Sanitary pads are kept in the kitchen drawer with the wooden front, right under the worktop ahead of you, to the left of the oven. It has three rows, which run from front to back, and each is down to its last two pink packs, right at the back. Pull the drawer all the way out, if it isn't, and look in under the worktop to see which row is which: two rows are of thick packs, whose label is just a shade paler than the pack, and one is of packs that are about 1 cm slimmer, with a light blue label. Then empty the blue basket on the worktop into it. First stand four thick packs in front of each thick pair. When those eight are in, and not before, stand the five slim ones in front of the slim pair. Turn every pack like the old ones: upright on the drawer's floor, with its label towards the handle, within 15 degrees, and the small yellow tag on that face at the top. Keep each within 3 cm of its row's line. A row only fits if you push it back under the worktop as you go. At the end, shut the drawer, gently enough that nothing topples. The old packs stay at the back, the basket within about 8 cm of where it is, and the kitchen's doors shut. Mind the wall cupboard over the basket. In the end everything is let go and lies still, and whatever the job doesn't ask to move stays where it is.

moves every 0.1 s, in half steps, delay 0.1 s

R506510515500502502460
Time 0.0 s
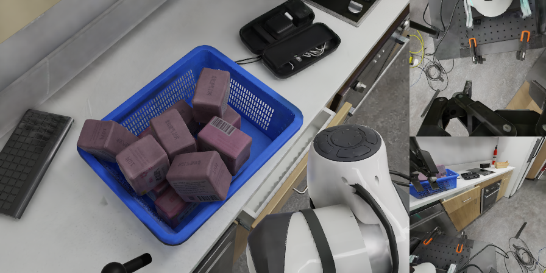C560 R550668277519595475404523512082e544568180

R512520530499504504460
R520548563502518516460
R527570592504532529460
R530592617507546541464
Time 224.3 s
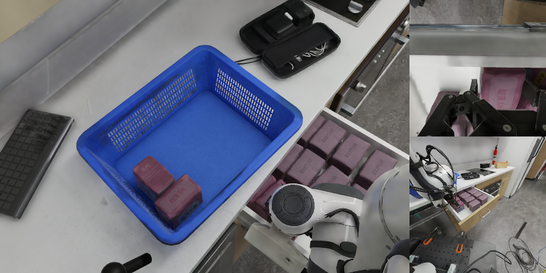C560 R544731323517596522421500562066e557574256

R492422487
R490402485502498498508
R492390481502496496508
R494388481502492496507
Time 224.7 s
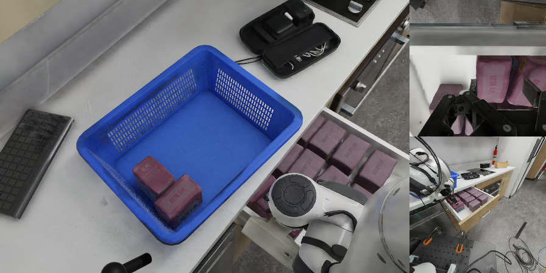C560 R541721323516596522421499562071e554569246

R496388481503490494500
R494380485505486495500
R492372487505484493500
R479356493503476490500
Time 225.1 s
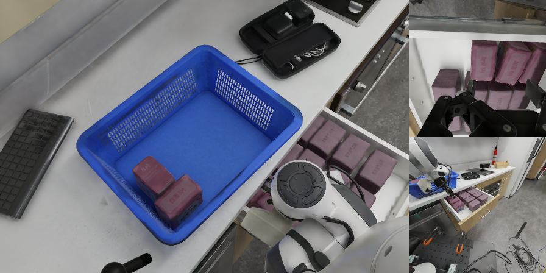C560 R539704324514596526418496557074e546563228

R468344498503468490500
R451342506499458496500
R438344512494450501500
R417374516483444508500
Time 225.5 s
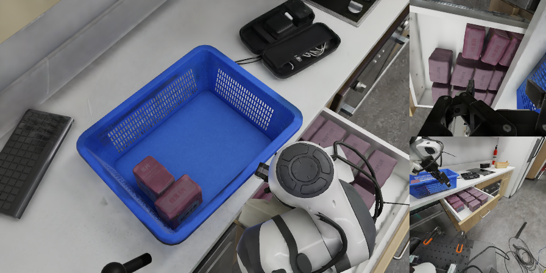C560 R534681326511594532410496542074e543562208

R401402518470440510500
R385450514454438512500
R373484514444438513500
R371518518436440510500
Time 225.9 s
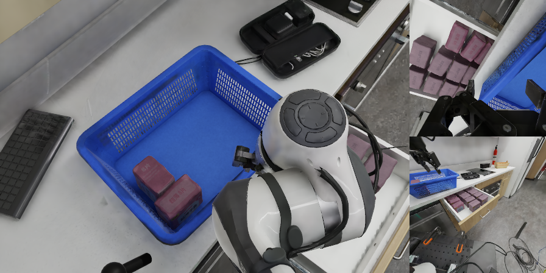C560 R520664327497597524401493514074e547562203

R372540524433444506500
R376556527431448501500
R380562527432452497500
R384562528436456494500
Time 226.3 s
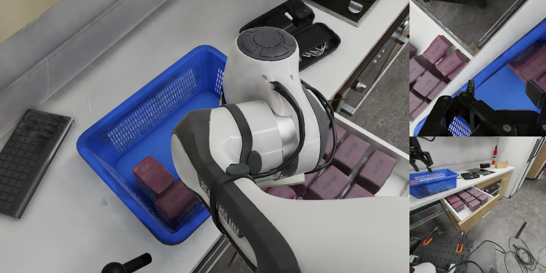C560 R502665326491599494401490488074e545563221

R386560528440458492500
R388554528447458489500
R393550531453458486500
R399542536464456483500
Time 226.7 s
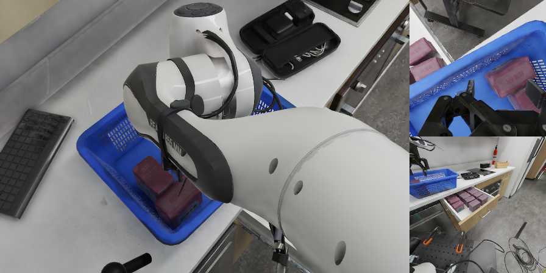C560 R486671327497595468406487470074e537570245

R402536540470454482500
R403524548482452484500
R406516555492452485500
R416508558503454490500
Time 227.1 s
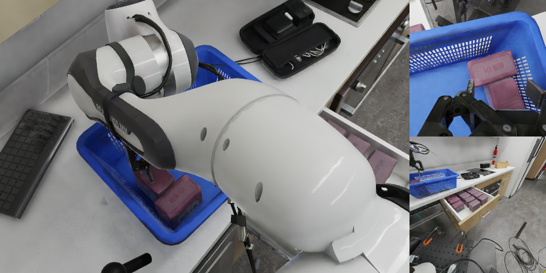C560 R471674330512591460415488449074e527581260

R426504559511456495500
R452514546508468497500
R476526533506478497500
R495532522501488496500
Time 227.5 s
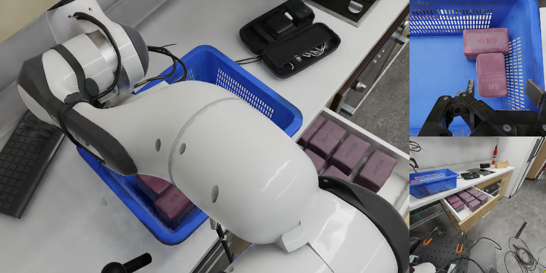C560 R459672336519593470427493432074e519589265

R504534519499494496500
R504532517
R504530517
R504528515
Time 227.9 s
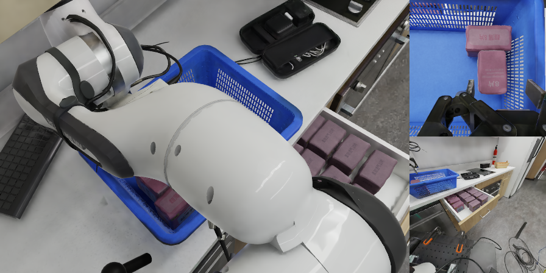C560 R458672337521594472431493428074e518590265

R502528514
R501526510
R501518508
R501508504
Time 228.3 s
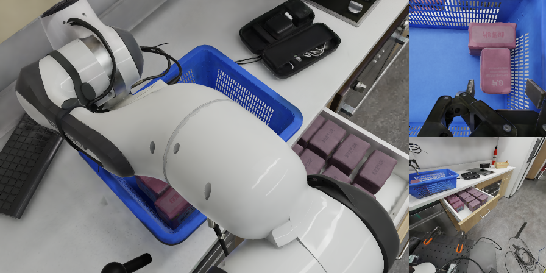C560 R459675339522593472431494427074e517591266

hold
R501492496
R501492494
R503494492
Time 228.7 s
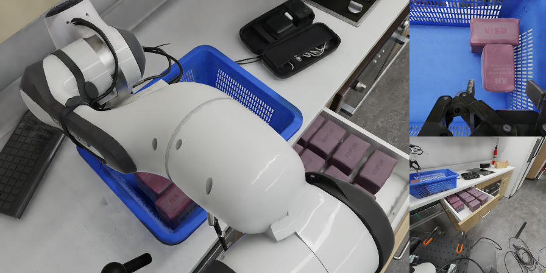C560 R458677340522593471431494428074e517593268

R505496491
R505496493
R505496493
R505498495
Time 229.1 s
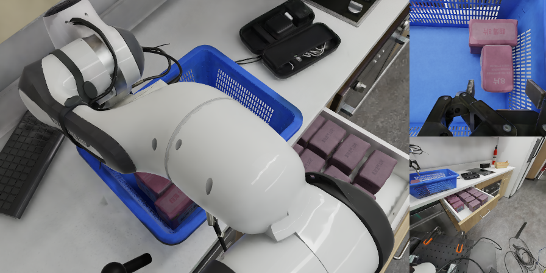C560 R458676339522593471431494428074e517593268

R502498496
R502498496
R502498496
R502498498
R502498498
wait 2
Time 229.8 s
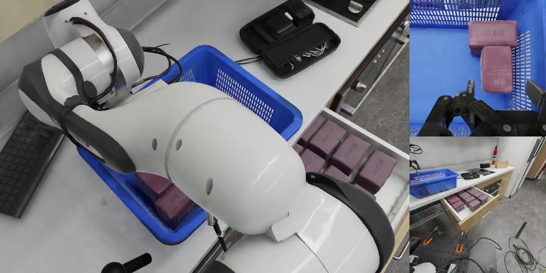C560 R459676339522593471431494428074e517593268

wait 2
R505510495
R509520491
R509532491
R509542493
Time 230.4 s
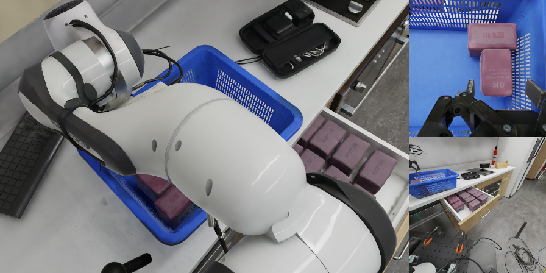C560 R459677337523592470431494428074e517592267

R506550499
R506552501
R506550503
R503546504505500505500
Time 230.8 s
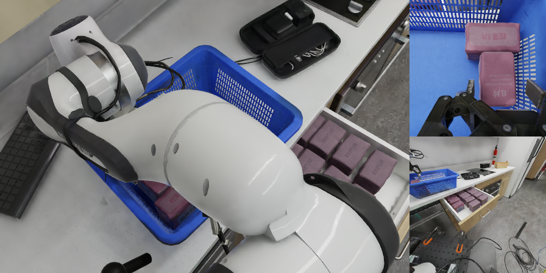C560 R461683335524592469431494428074e518592267

R503534506505500505500
R501524510505500505500
R498512512505500505500
R498506514505500505500
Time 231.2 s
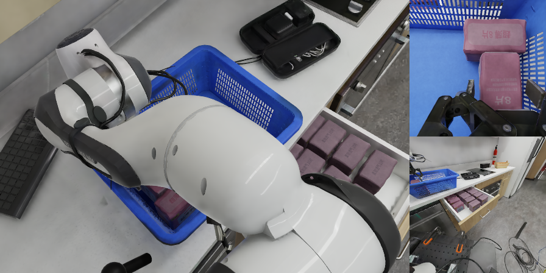C560 R461688334525592469431494428074e518592267

R495502511503500504460
R493502511503500504460
R495502509503500504460
R495502509503500504460
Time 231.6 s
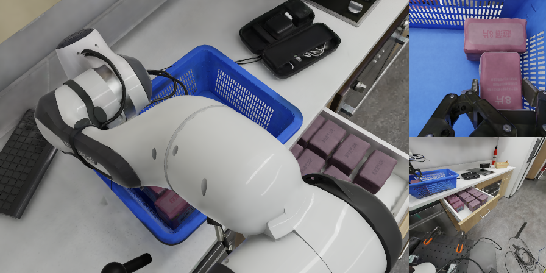C560 R461688334524592470431494428060e518591267

R498486514503500504460
R500468518503500506460
R513462538508494513460
R527458558512488520460
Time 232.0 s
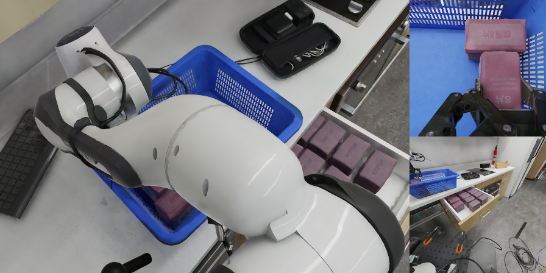C560 R461686335524593471431495428055e519590266

R545464578515480528490
R561472588514476532490
R586468587512468532490
R601462581510462532490
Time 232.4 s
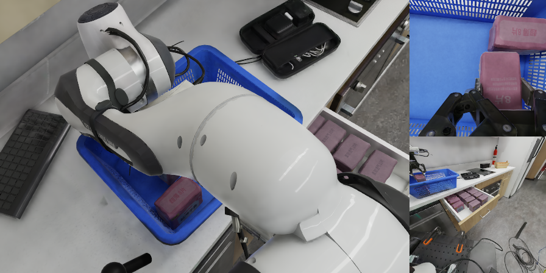C560 R469681347516597480438494422055e524586265

R619442563505454527490
R629426549503450521490
R635412529500446512490
R635404515499446506490
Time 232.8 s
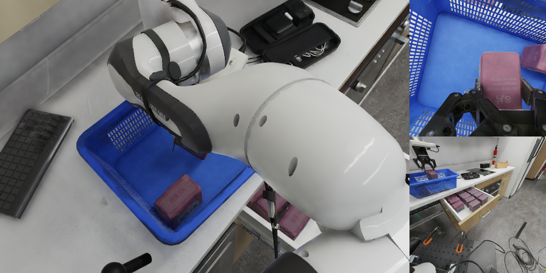C560 R489673358510598485457491410055e534581262

R637404497498446498490
R640404489497446492490
R643412484498446488490
R645416482498446486490
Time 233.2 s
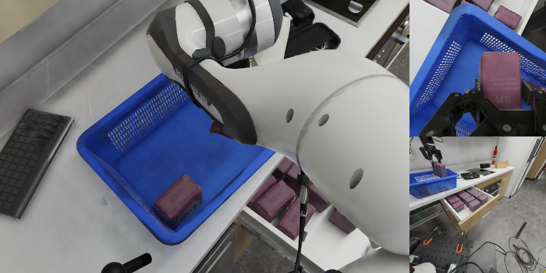C560 R511659360515598489480492402055e540574255

R654426481500444484490
R662432478500442484490
R670450479500440484490
R674468482504436484490
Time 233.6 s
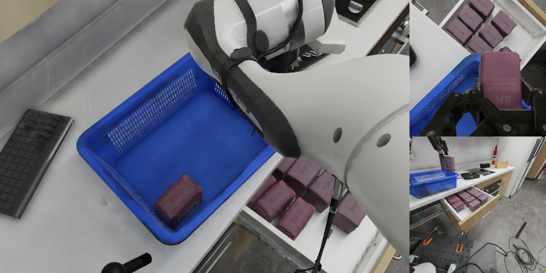C560 R535648357527596493505492401055e544569246

R671502487506436487490
R667528489505434489490
R656560491505436491490
R648580496505438493490
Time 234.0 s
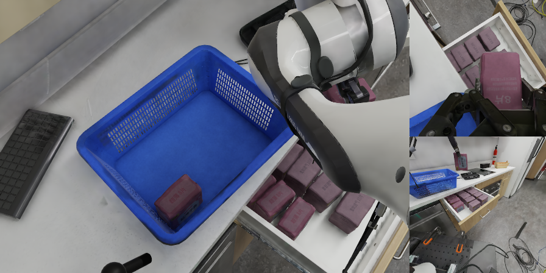C560 R562647355534594503533491406055e548565235

R635602501505442495490
R625614504504446497490
R612626508502450496490
R603632515502454496490
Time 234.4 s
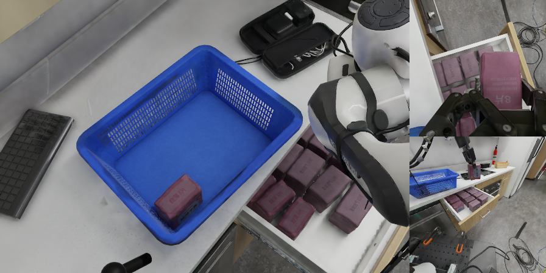C560 R584663353535593513556491418055e552564232

R588638523502460496490
R577644530502464498490
R554632533502472498490
R538618535502480498490
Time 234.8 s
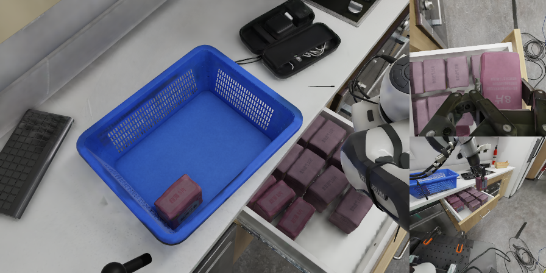C560 R596682351534592519569490428055e555565237

R522588537502486498490
R513564538502492500490
R509536537
R511514538
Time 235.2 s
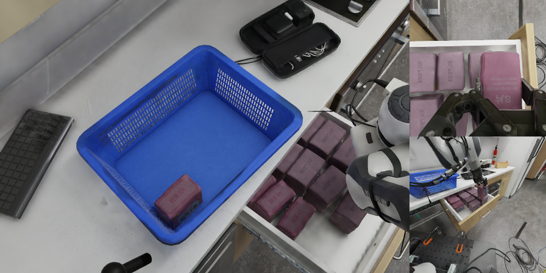C560 R599699350532593520575489434055e559570247

R513500540506498499490
R515496540506498497490
R515496538506498497490
R516498536
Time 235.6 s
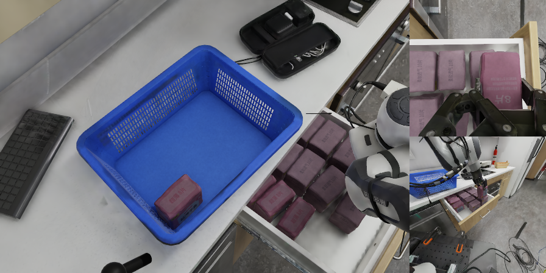C560 R599700351531593521575489435055e559570248

R512500532
R509504523
R504504515
R501504506
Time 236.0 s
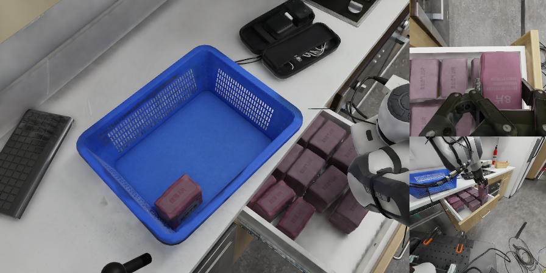C560 R601699355532592523575490435055e560571250

hold
hold
R499496496
R499496496
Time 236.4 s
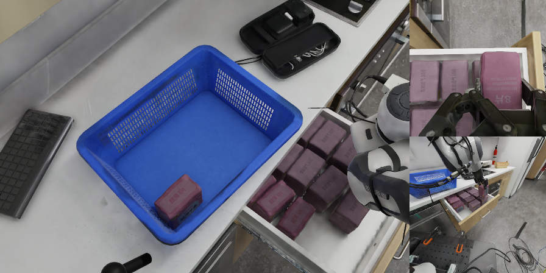C560 R601700356532592523575490435055e560572251

R499496496
R499496496
R499496496
R499496496
R499496496
R499496496
R499496496
R499496496
R499498496
R499500494
R499500494
R499502494
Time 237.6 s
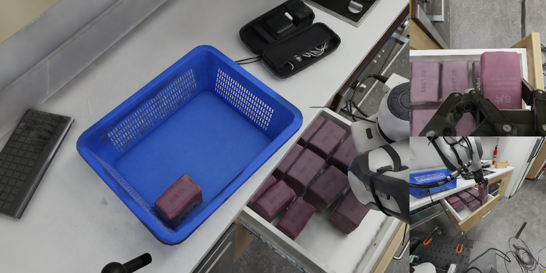C560 R601700356532592523575490435055e560572251

R499500496
hold
hold
hold
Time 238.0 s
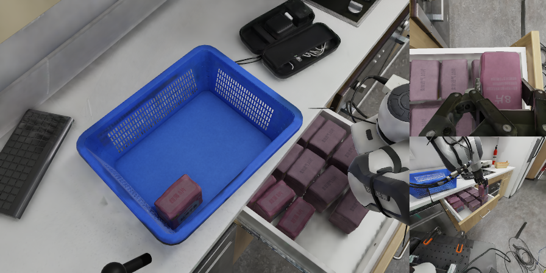C560 R601700355532592523575490435055e560572251

hold
R501508504
R503516504
R505530507500500502490
R507542509
R507548511
R505548511
R504538513
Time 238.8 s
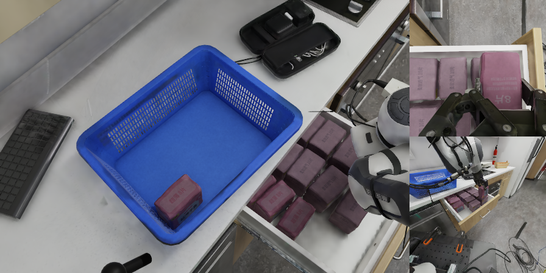C560 R601703354531592523575490435055e561572252

R506526515
R506518515
R506514517
R506512517
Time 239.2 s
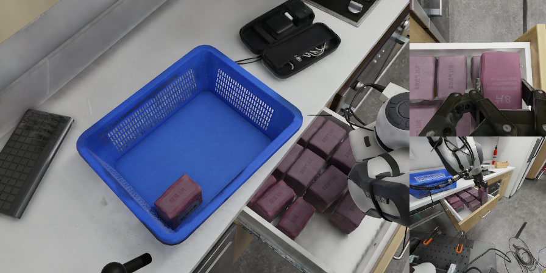C560 R601705354531592522575490435055e561573253

R506512515
R506512515
R504510515
R502506512
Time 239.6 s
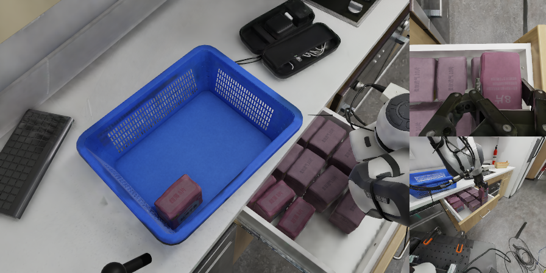C560 R602706355531592523575491435055e561574254

R499502508
hold
hold
R499500496
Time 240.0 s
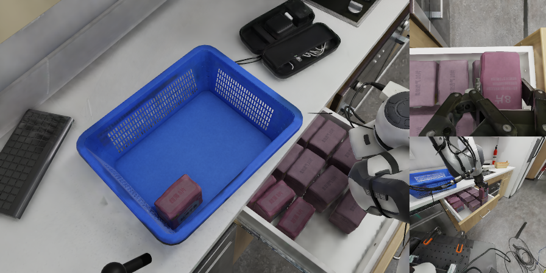C560 R602707357531592523575491435055e561575256

R501500494
R501500494
R501500494
R499500496
R499500496
R499500496
R499500496
R499500496
R499500496
R499500496
R499500496
R499500496
R499498496500500500520
R499498496500500500520
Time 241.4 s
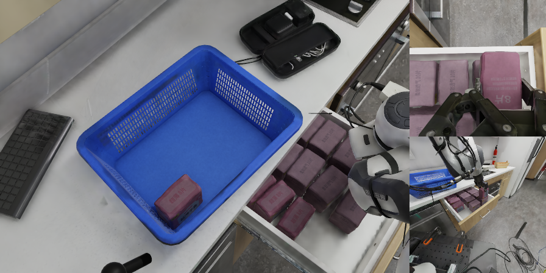C560 R602707357531592523575491435055e561575256

R499498496500500500520
R500496498500500500514
R496474498502500500505
R492454497
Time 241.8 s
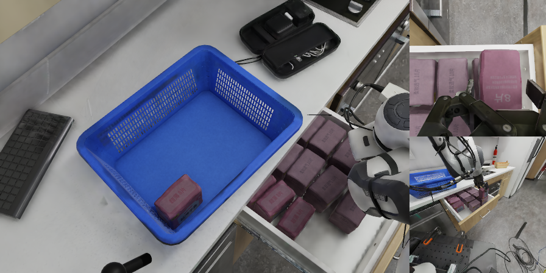C560 R602708356531592523575491435075e561575255

R485434488507504493500
R477420475512506487500
R474432466514510482500
R475448461519514478500
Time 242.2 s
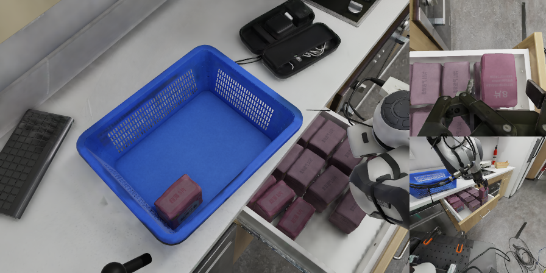C560 R600700356535590527574491434075e559572251

R483466462521514478500
R486478468523514479500
R491486477525512477500
R494488487527512475500
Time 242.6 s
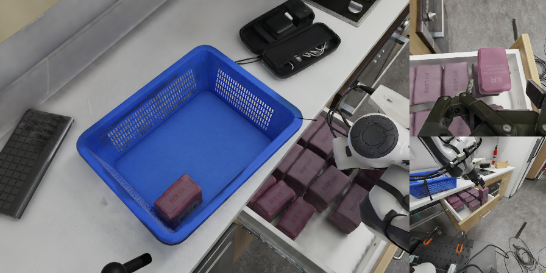C560 R596696351546582534570490429075e556569245

R495492495532508474500
R496494501536504472500
R498500504540498473500
R498506504542492471500
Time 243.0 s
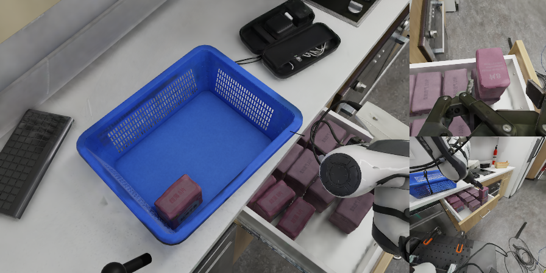C560 R595696349556571543567492426075e554568245

R500516502540486473500
R498524500539480475500
R499532504533478480500
R501536506528478483500
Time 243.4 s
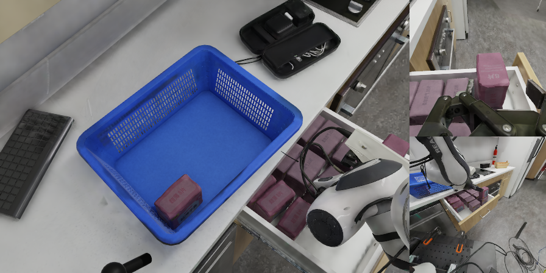C560 R595698348561550562572497431075e552569247

R504536515520486488500
R507534521513492494500
R503524523509496495500
R501512522506496497500
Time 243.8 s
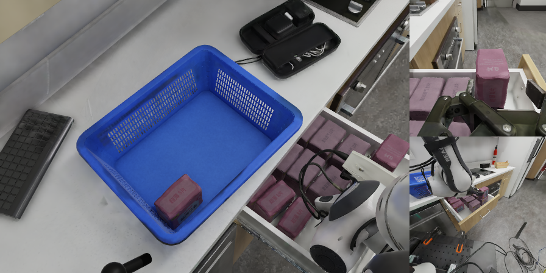C560 R596703347558541570577499436075e551572252

R501504522504498497500
R501502522
R501500522
R501500522
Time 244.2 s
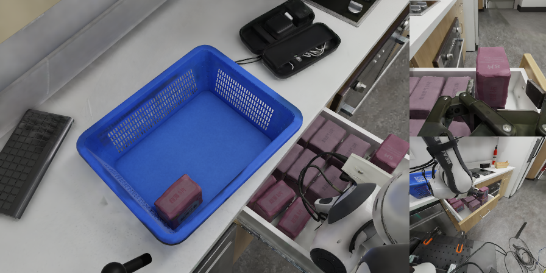C560 R596704347558540571578499437075e551573253

R502504518
R503506510
R505506505
R506504501
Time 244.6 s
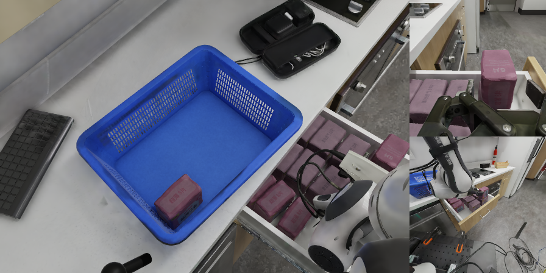C560 R596704350558539572578499438075e550573255

R504500499
R502498498
R500496498
R498496498
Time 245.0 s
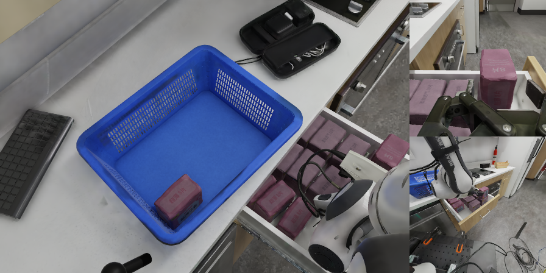C560 R596705350558539572578499437075e551574256

R498496498
R498496498
R500496498
R500496498
R500496498
R500496498
R500496498
R500496498
R500496498
R501498496
R501498496
R499500496
